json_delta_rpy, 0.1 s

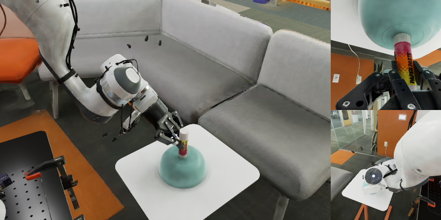R 573 31 130, 40 -58 -71, 82 57 0, 29. Camera 210 -475 744, 40 68 -61, 86 -51 0

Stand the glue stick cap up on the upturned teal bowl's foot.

{"arm": {"position": {"x": 0.1, "y": 0.0, "z": 0.7}, "rotation": {"roll": -0.3, "pitch": -0.1, "yaw": 0.2}, "grip": 0.63}}
